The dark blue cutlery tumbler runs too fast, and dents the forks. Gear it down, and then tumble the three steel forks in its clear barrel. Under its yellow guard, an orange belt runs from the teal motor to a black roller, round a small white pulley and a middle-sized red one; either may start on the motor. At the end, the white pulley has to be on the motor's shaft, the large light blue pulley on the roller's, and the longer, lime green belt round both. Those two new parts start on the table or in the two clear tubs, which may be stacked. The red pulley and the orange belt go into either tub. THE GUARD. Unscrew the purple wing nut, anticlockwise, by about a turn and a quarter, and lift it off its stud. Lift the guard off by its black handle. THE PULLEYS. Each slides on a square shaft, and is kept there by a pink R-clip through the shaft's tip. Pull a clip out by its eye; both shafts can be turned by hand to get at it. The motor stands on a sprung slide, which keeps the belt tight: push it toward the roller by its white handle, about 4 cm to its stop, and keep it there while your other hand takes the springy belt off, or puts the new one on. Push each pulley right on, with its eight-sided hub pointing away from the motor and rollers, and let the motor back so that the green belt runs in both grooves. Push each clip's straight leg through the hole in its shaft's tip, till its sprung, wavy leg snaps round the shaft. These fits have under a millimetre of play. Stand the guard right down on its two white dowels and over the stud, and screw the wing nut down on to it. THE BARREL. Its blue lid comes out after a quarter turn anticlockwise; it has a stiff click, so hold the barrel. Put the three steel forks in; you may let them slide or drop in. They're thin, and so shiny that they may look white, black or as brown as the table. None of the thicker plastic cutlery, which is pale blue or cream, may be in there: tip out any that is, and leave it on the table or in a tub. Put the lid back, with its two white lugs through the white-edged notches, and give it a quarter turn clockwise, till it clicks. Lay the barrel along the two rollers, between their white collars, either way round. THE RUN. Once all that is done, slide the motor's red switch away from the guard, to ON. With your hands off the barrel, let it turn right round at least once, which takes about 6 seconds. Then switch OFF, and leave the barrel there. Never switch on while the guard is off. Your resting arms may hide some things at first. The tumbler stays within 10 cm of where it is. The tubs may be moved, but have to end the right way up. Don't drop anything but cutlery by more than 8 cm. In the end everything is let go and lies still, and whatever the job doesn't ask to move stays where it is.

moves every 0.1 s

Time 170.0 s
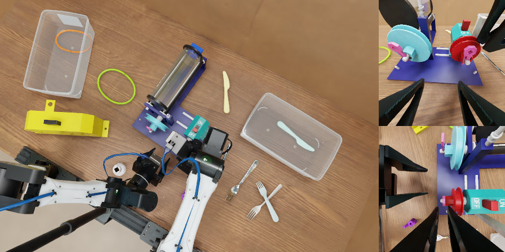C581 R493710262465591522559504581017 L476722262550547572582499443059

R500491501504501500500
R500494501
R500497500
hold
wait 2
R498504501
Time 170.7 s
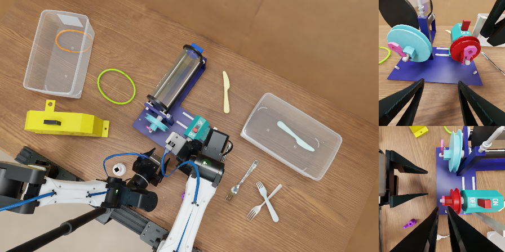C581 R493708262465590525559501581017 L476722262550547572582499443059

R496507503
R495508503
R495509503498500500500
R493510503
R492513503
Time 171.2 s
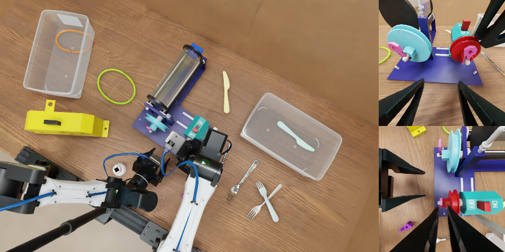C581 R492710264466590527559498581017 L476722262550547572582499443059

R493515502497500501500
R493516501496500501500
R494514500496500501500
R493515501496500501500
R494516501496500501500
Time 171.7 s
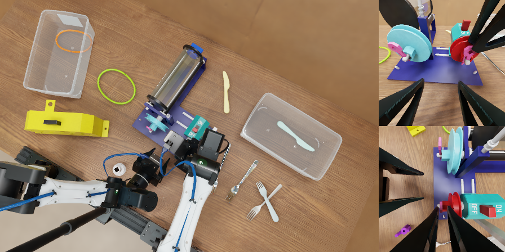C581 R491712265466590528559497581017 L476722262550547572582499443059

R494515501495500501500
R495513499495501501500
R496511500496501501500
R496510499496500500500
R496509500496500500500
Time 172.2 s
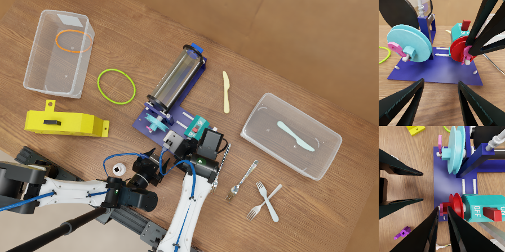C581 R490714265465590527559498581017 L476722262550547572582499443059

R496508500496500500500
R498507499496500500500
R500505500
R501502500
hold
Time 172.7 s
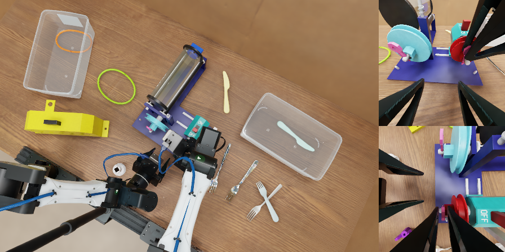C581 R490716265465591524559501581017 L476722262550547572582499443059

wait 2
R500498501
R500498502
R501498502
R501498502
R501497502
R501497502
R501497502
R501498503
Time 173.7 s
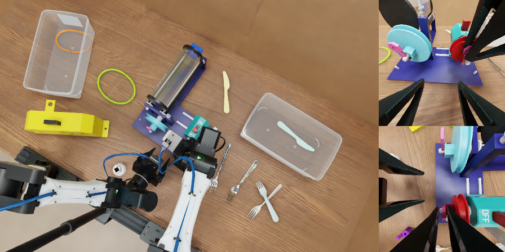C581 R490716265465591523559502581017 L476722262550547572582499443059

R501498502
hold
hold
hold
hold
R500500500501500500482
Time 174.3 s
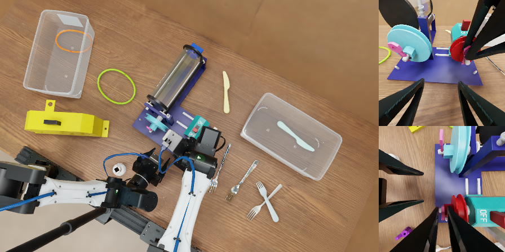C581 R490716265465591524559502581011 L476722262550547572582499443059

R500500500501500500482
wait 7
R499497499
R499493499
R499490500
R499487500
R499483501
R500480502
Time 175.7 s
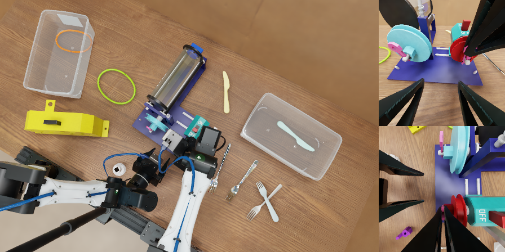C581 R490715265465591523559502581005 L476722262550547572582499443059

R500479502
R500477502
R500478502
R500480502
R500485502
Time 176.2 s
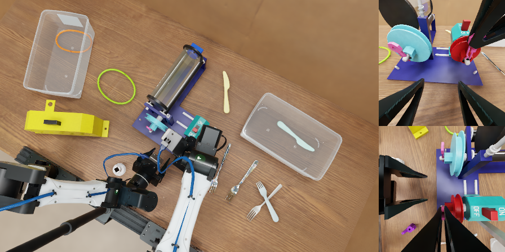C581 R489710265464590523559503581005 L476722262550547572582499443059

R500488502
R500489502
R500490501
R500490502
R500490502
R500492502
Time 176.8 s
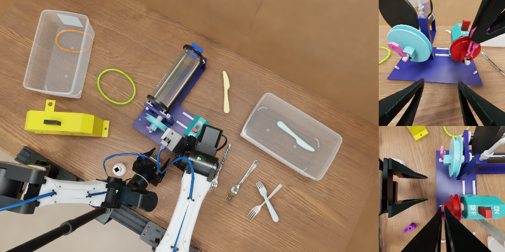C581 R489708265465590524559501581005 L476722262550547572582499443059

R500495501
hold
hold
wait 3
R500488500
R500475500
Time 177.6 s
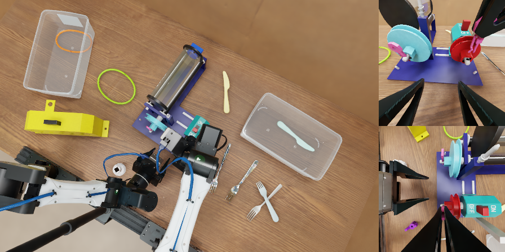C581 R489705265465591523559502581005 L476722262550547572582499443059

R512469498 L509499497500500500495
R523470495 L517498495500500500495
R534479490 L525496493500500500495
R540487488 L528493493500500498495
R531495491502498500496 L523492494499499497495
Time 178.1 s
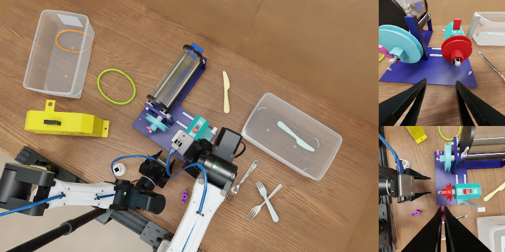C581 R499694261467591525562501579005 L482723260550547573582501443051

R530498491502496501496 L521494495499499498495
R531500490501496502496 L522494494500499498495
R530502492501497502496 L521493495
R518504497501496501496 L518494505
R507506500501496502496 L516494514
